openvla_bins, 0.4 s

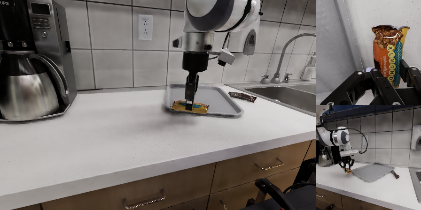R 105 -1 543, -3 92 39, -28 36 -89, 33. Camera 251, 4 -93 -36

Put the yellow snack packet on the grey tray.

156 116 161 129 128 127 0
